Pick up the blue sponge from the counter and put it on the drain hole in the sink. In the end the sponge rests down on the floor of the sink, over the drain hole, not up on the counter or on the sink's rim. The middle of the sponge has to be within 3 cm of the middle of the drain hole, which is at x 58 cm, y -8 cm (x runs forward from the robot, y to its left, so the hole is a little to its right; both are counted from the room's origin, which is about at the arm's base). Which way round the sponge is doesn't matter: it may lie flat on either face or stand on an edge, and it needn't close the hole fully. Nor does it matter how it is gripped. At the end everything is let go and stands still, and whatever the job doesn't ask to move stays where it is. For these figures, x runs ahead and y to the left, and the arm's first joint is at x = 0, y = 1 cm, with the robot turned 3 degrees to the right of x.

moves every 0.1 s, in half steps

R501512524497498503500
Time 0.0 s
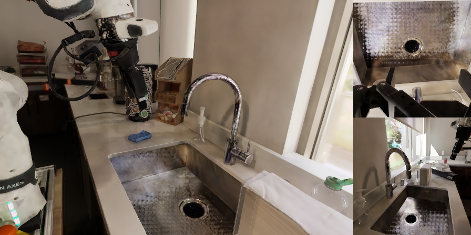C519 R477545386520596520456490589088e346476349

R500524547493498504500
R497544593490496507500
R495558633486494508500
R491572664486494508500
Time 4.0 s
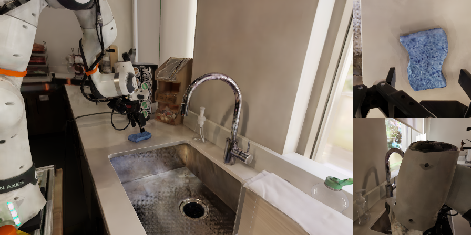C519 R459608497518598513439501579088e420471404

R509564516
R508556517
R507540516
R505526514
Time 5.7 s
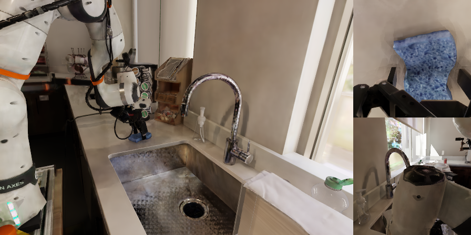C519 R460619499517598514438500579085e425477411

R499502499500498500460
R500504497500500500460
R500504497500500500460
R500504497500500500460
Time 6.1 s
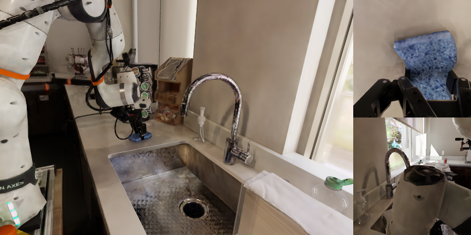C519 R460619500518597514438500578049e425477411

R502482487500500500460
R504464480500502500460
R517444451501506499460
R528428422503510497490
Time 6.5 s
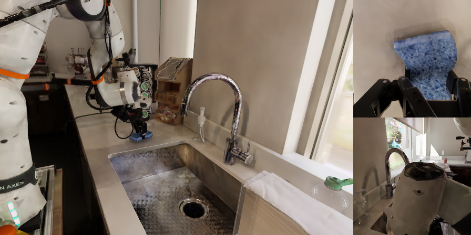C519 R462617498518597515440499580049e425475409

R542428378506514497490
R551436349509514497490
R556458328510516499490
R559478317508516500490
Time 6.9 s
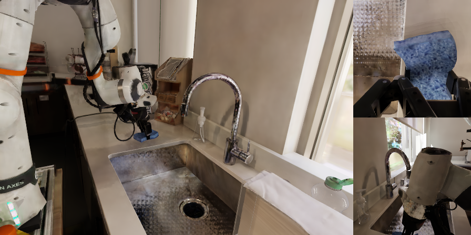C519 R472610480521596518447496585049e421469398

R560504318508516500490
R563522327508514503490
R566546342507512504490
R572562354504510504490
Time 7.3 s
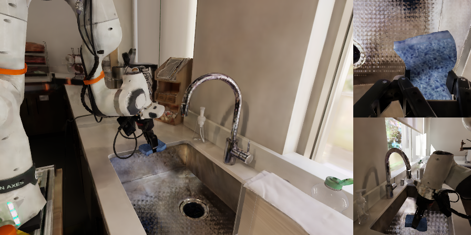C519 R482614455521596520456492589049e424467391

R581582375501508504490
R587600391500504506490
R597614410497500506490
R607622425494498503490
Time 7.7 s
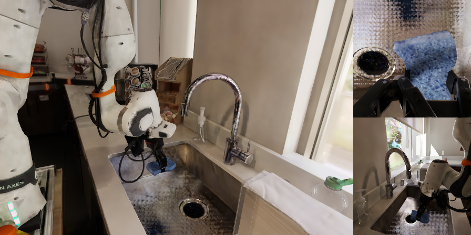C519 R494627437520596518461491592049e436474389

R615622439493496501490
R615622450492494500490
R610614463492492500490
R607606468492492497490
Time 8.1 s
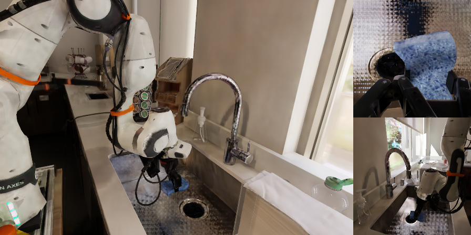C519 R508643428519597513462495592049e450487391

R601596474492492497490
R594588478492492497490
R583576483493492498490
R576568484494494500490
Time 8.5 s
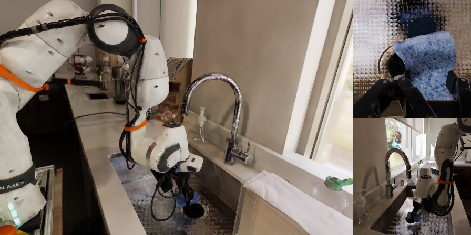C519 R519654424520597511460498592049e459498392

R564556487494494500490
R556548489497494500490
R541538494
R533530497
